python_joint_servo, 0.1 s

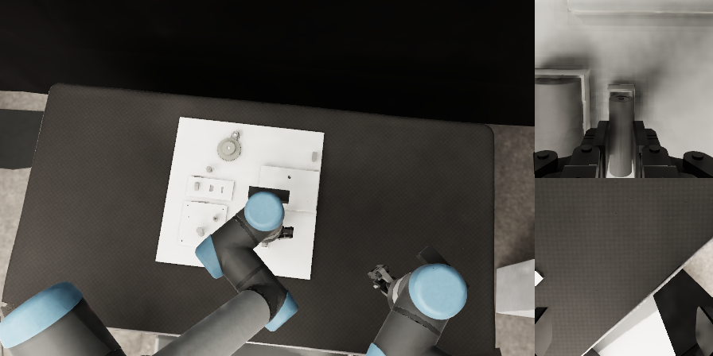R joints -205 -117 116 -89 -91 17, 323 -254 316, -2 -1 -100, -67 -75 2, 85. L joints -222 -71 119 -137 -90 -43, 460 13 51, 0 0 -100, 2 -100 0, 14. Camera 246 -26 1381, 26 4 -97, 13 -99 0
right.servo_j([-3.571, -2.046, 2.032, -1.549, -1.588, 0.303])
right.gripper.move(0.085)
left.servo_j([-3.881, -1.247, 2.073, -2.392, -1.573, -0.753])
left.gripper.move(0.014)

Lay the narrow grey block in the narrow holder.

left.servo_j([-3.881, -1.240, 2.075, -2.399, -1.573, -0.753])
left.gripper.move(0.000)
